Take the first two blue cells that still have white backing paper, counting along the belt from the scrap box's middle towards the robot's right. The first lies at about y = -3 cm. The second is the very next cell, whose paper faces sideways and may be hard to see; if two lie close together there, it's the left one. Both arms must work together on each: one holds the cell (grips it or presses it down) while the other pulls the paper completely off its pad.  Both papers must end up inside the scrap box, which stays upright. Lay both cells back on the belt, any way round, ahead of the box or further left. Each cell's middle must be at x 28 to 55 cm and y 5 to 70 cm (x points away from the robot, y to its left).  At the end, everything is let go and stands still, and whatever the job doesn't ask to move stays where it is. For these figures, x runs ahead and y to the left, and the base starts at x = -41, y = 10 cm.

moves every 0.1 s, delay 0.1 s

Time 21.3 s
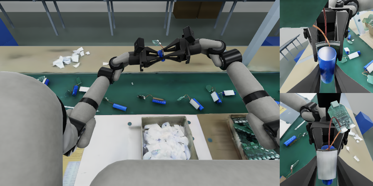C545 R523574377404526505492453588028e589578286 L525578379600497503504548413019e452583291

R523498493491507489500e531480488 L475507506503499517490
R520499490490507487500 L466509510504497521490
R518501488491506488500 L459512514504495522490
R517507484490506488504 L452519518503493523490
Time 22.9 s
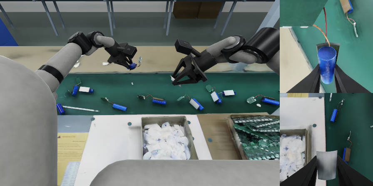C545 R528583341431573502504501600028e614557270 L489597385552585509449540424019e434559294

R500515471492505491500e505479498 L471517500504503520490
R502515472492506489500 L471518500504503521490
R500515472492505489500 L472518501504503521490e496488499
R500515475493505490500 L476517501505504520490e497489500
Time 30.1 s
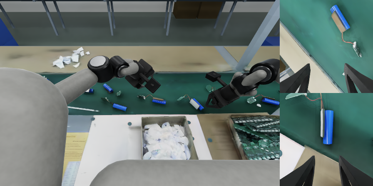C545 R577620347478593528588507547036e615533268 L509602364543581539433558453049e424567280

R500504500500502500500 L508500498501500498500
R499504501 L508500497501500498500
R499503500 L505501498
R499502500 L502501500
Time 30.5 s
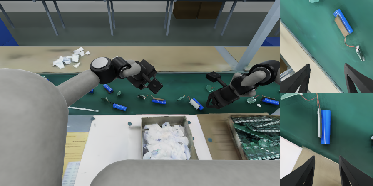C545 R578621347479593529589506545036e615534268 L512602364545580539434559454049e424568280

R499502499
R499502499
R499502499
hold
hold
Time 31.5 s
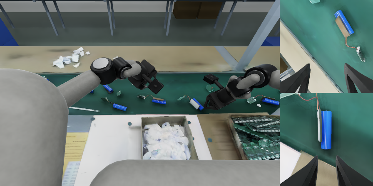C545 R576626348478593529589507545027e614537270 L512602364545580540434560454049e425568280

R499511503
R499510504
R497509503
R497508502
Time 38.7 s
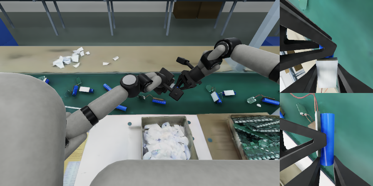C545 R541614364444583507574546550019e599548291 L538611370560564548446577465027e442583284

L500500500500500500504
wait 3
L497498499
L494495497
L493492493
L491489492
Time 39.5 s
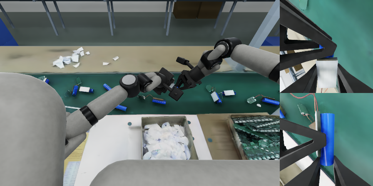C545 R541613364443582506573547550019e598548291 L537610369560564548446577465027e441582284

R503502501 L490486490
R506503502 L490484488
R508503505502500497490 L486480481498504502500
R506500508503497496490 L481481477494506505500
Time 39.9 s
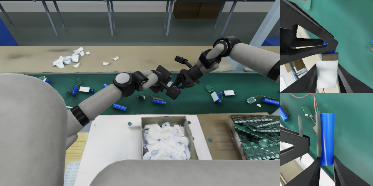C545 R540612364444582506572546551019e598547291 L533604366561564547447577465027e436580281

R502498505502497498490 L483489485496504505500
R495496508504495497490 L489489480496506506500
R487497510505492496490 L492489469492509508500
R486497510505492497490 L492488471493509508500e488486498
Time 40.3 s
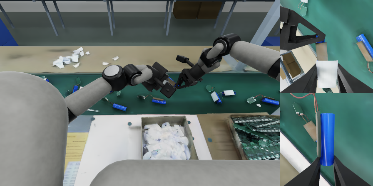C545 R543613367449586507573539556019e597546292 L527599358560571537439570463027e429574280

R482496512505492497490 L495490471494509508500e491488498
R482499513506492496490 L497494464493510508500
R479499512505492496490 L499496463493510508500
R477500512505492497490 L500498466494509508500
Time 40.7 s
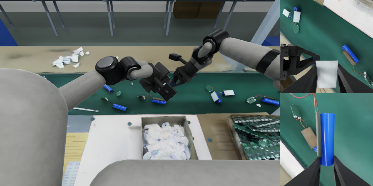C545 R538613371454589508569530566019e592545296 L526595346556580523428560465027e425569280

R477503515506492496490 L502502463492509508500
R477504513505492496490 L503502463493509507500
R474507512505491496490 L503505466493509508500
R474508514506491496490 L504510464492510509500
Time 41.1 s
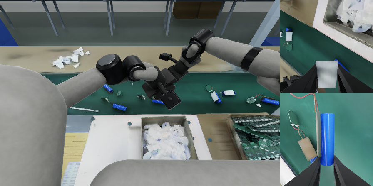C545 R531615377460591510564520574019e584545301 L527596333549587509419549469027e424565281

R476508511505492497490 L505510468493509507500
R477513509504492497490 L507513471494510506500e505493507
R479517510504492496490 L507519471493511507500e508493510
R480517508504493497490 L506519476493509507500
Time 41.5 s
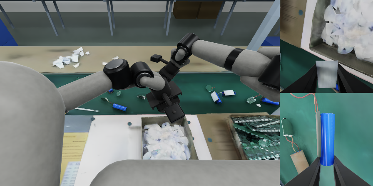C545 R525620382465593513558511581019e576546304 L529602320540592494411537475027e426564282

R481517504502495499490e484513504 L504519485496506505500
R487518503 L504520488498505502500e505500504
R490521500 L502521489498503502500e503498503
R491516500500499501490 L502515494499502502500
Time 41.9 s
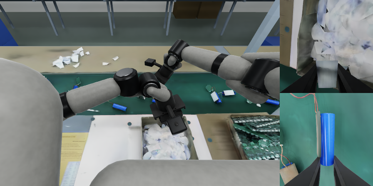C545 R521627384468594514554506584019e569549306 L530611313533593485407529479027e429564285

R490509501 L503509497
R492507501 L503508497
R495506501 L502508496
R495506500 L502508496
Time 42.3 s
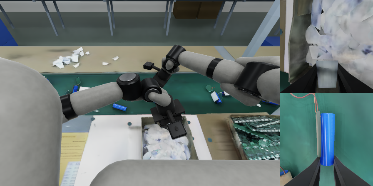C545 R519631385467594514553506584019e567551306 L530615313531594485406528480027e429564285

R496506499 L502508496e501499501
R495506500 L502507496e501498501
R495505501 L501507498
R495505500 L502504499
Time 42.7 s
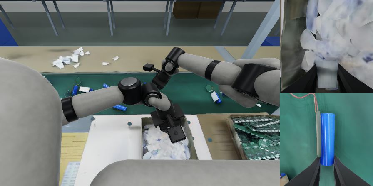C545 R519633385467594514553506584019e566552306 L530619312531594484406528480027e430565285

R495503499 L502502498
R496501500 L502500497
R496500500 L502500497
R496500500 L502500497
R496500500 L502500497
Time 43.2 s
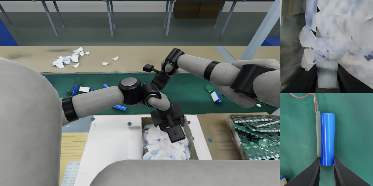C545 R519634385467594514553506584019e565553306 L530619313531594485406528480027e430565285

R496500500 L501500498
R497500500
hold
hold
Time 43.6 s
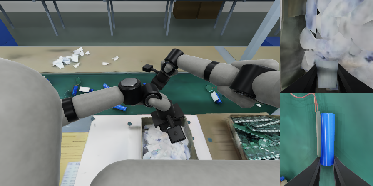C545 R518634385467593514553507585019e565553306 L530619312531594485406528480027e430565285

hold
R500500500500499500518 L500500500500501500516
R500500500500499500518 L500500500500501500516
R500500499500500500516 L500500500500500500511
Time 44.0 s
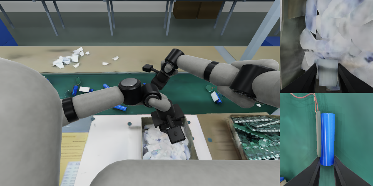C545 R518634385467593514552506585026e565553306 L531619312531594484406528481035e430565285

hold
hold
hold
hold
R504487499 L495487503
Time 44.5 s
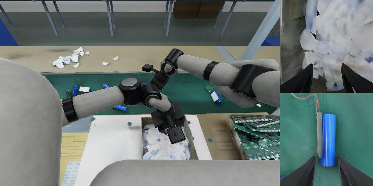C545 R518634385466593514552506585035e566553306 L531619312531594484406528481041e430565285

R508474497 L491473504
R515460497 L489458507
R519451500 L486454508
R515448501 L488452505
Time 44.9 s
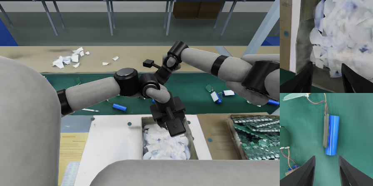C545 R519624383465593513551508585035e571549305 L529608312533593483406530482041e428559286

R511448500 L491451504
R506468499 L495470503e496474503
R503488500e503498499 L496490502e498485501
R502501498e501505500 L496501500
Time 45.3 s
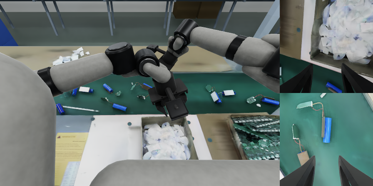C545 R522607384466593515552505585035e576540304 L527592314532593485406530483041e425550287

R502505497 L497502501
R502501499 L498501501
R502500500
hold
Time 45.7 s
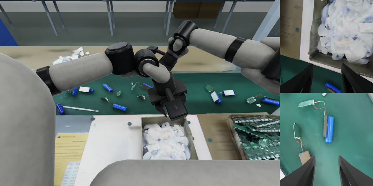C545 R522608383466593514552507585035e576541304 L526592314532594484406529483041e425549287

R502500500
hold
hold
hold
